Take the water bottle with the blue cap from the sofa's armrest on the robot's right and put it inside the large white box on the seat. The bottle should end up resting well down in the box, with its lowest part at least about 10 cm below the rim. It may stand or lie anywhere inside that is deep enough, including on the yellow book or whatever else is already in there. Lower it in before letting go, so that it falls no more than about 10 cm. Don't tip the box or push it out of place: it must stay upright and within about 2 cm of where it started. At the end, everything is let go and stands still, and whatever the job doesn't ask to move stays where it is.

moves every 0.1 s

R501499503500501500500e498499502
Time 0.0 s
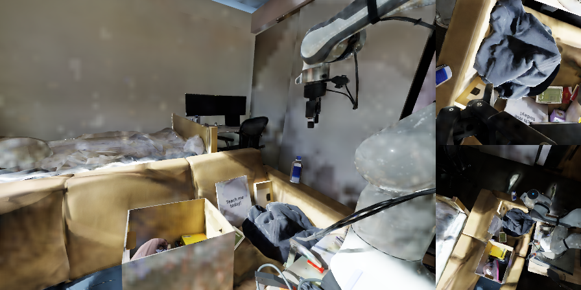C516 R598526405514599501435510425088e611449287

R502498510501504500500e492495509
R505497522501509499500e484489520
R508495538502515499500e473483534
R511496555502521499500e463478552
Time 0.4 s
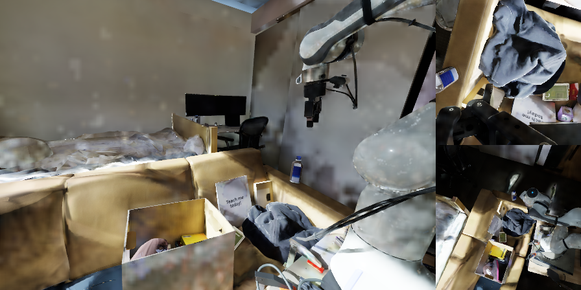C516 R600525409515599502429512430088e608447291

R513501570502525499500e457476570
R516509583502528499500e455478587
R519520593502530499500e457484601
R523531600501532500500e464494613
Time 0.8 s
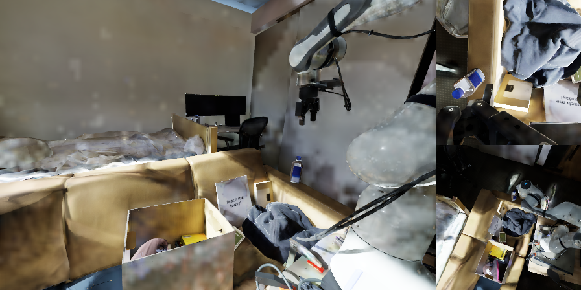C516 R605527429515599502414514452088e598442310

R527544603501533501500e473506620
R531556604501533503500e485518622
R534567600502533505500e497530619
R536574594502532507500e508540612
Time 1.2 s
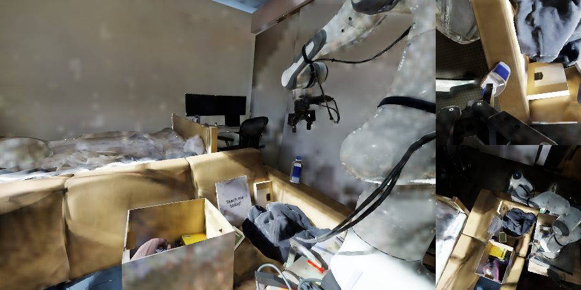C516 R615543455513599499402512482088e594445340

R537578585502531508500e517548602
R537577575502529508500e523552589
R534572565503526508500e526553574
R528562554503523508500e526549559
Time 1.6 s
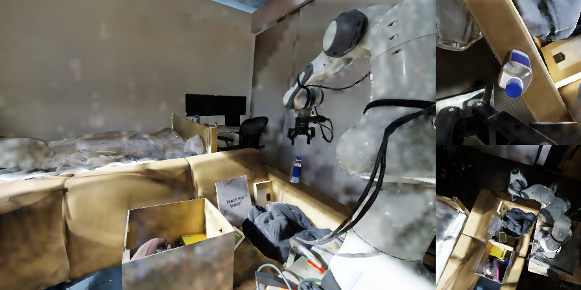C516 R626565471506600497400507507088e599456363

R522548543503519507500e523541544
R514531532503514505500e517530529
R506513523503509504500e510518516
R500502517502505503500
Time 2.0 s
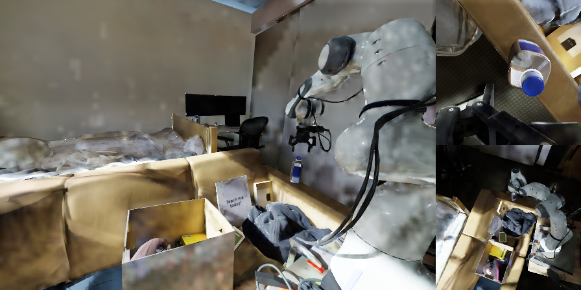C516 R633579480501600498402502521088e604466374

R497495512502503502500
R496494509502502501500
R497496507501502501500
R497497505
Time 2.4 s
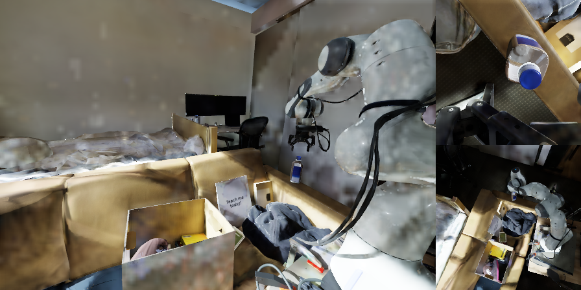C516 R632578481501600499402501522088e605467374

R498498504
R499499502
hold
hold
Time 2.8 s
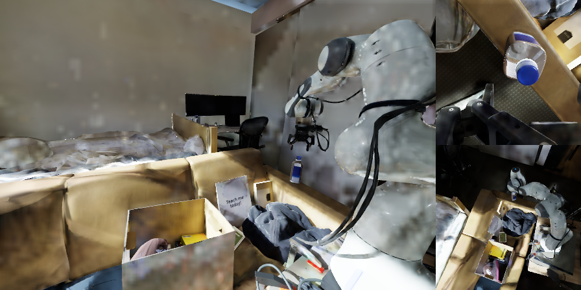C516 R632578482500600500403500523088e605467374

hold
R500510499500500501476
R499518499500500500476
R500519500500500500479
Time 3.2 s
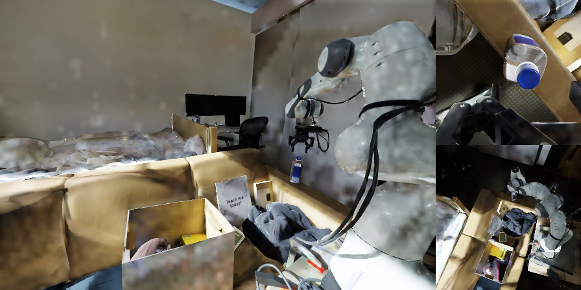C516 R632580482500600499403500524071e605468375

R500521501501500500489
R500519503
R501517503
R501514503
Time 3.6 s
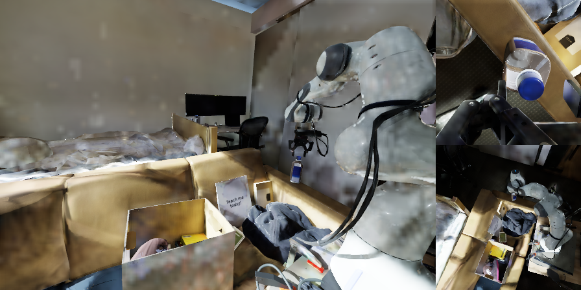C516 R631586481499600498403500524064e605470377

R501509503
R501508503
R500508503
R500509503
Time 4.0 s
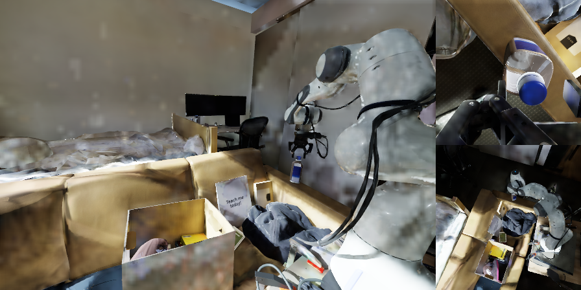C516 R631588482499600498403500524064e606471378

R500509503
R501508502502500499460
R501506502502500499460
R501503502502500499460
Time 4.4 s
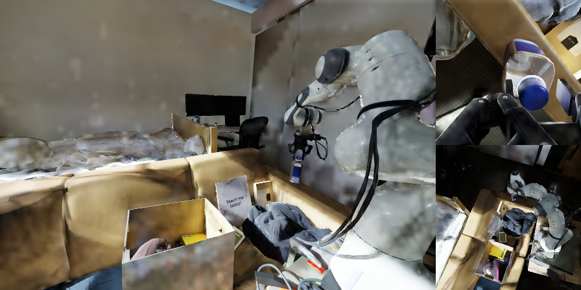C516 R631591482499600498403500524047e606472379

R501502503502499499460
R501501503502499499460
R501500503502499499468
R501500503502499499471
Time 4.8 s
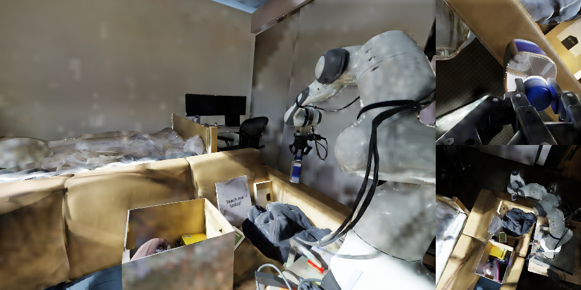C516 R631591482499600498403500524030e606472379

R501501503502499499471
R501500501502499499471
hold
hold
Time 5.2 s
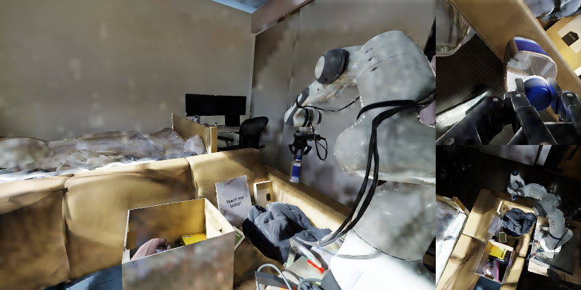C516 R632591483499600500403500524030e606472379

R500500497
R500500497
R500500497
R500500496
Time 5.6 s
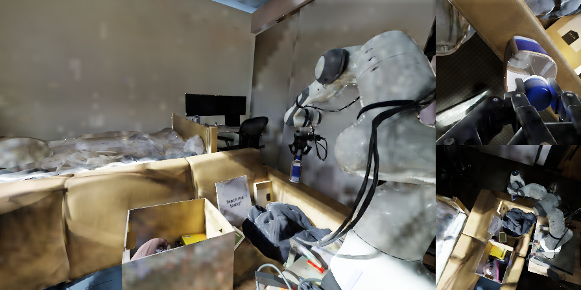C516 R632591483500600500403500524030e606472379

R500486496
R500471496
R497449496
R495429495
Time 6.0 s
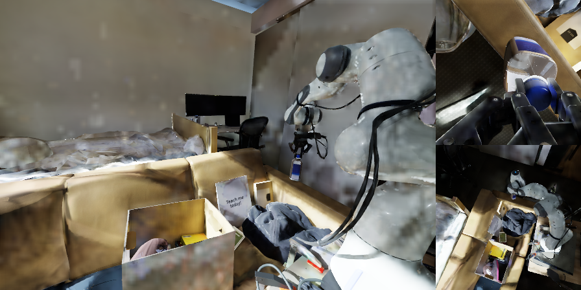C516 R632586483500600501403500524030e605470377

R490420491
R486418488
R489440489
R493464491
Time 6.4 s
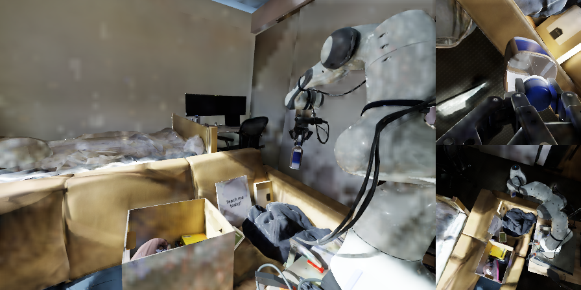C516 R628565482500600502403499522030e603462370

R497484492497501500490
R499495494497502500490
R500497495497502500490
R500495496497502500490
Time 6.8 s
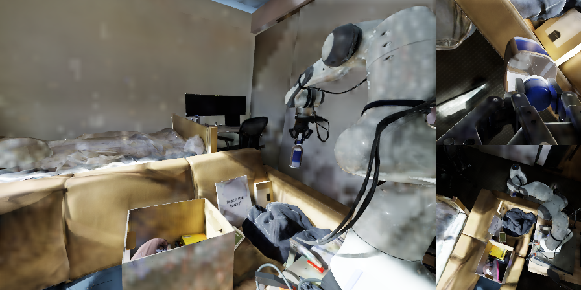C516 R628564481499600501403499522030e603461369

R500494498
R501493500
R501493502
R501495502
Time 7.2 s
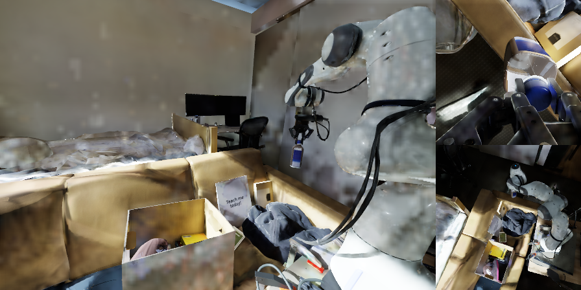C516 R628563480500600499403500524030e603461369

R500498502
hold
hold
R500502500
R500502500
R500502500
R500502500
R500502500
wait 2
R491503501e498500500
R466505504500500501490e491500501
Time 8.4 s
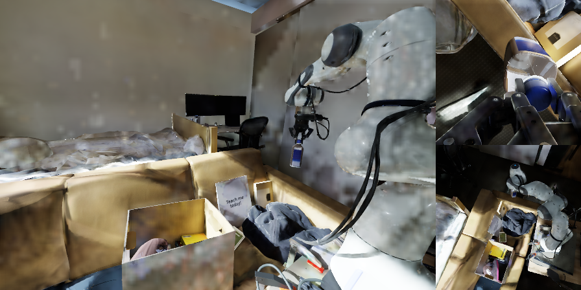C516 R627563481500600499403500524030e602461369

R427509505499500503490e482500503
R384513502498500504490e471499503
R345516493497500505490e461499502
R380513491497500504490e470499500
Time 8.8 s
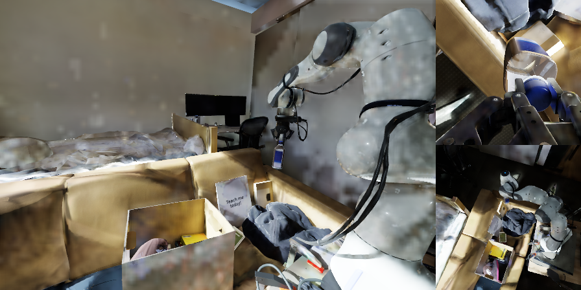C516 R593566482497600496403498523030e594462370

R367513478496501505490e466498498
R353514461495502505490e463498495
R389511466496502504490e473498495
R367513448494502504490e466498492
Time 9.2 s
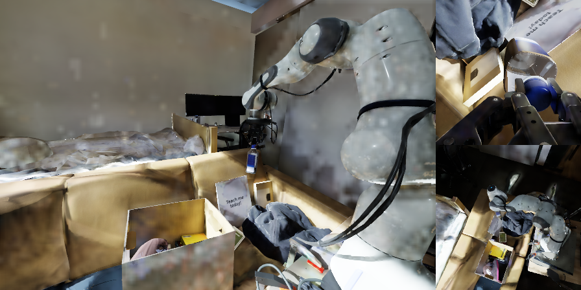C516 R551570473494599491403497523030e582462370

R356513429493502504490e462498488
R392510442495502504490e472498490
R383510424494501502490e468497486
R386510411493502502490e468497483
